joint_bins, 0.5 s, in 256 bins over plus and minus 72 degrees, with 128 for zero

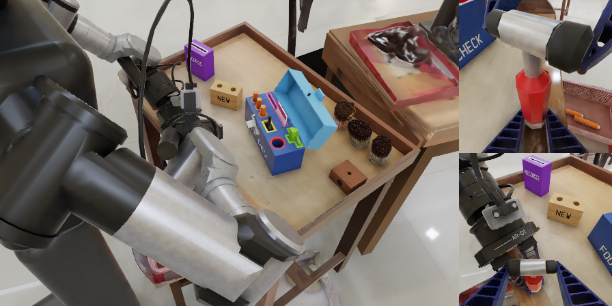R joints -39 -48 73 -117 3 30 -38, 337 44 110, 49 72 -50, 83 -56 0, 56. L joints -43 39 -73 -49 -20 -53 39, 338 45 11, 2 -91 -40, -100 -3 0, 26. Camera -23 -537 853, 39 48 -79, 78 -63 0

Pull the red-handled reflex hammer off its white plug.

124 126 128 122 123 133 128 38 128 128 128 128 128 128 128 0
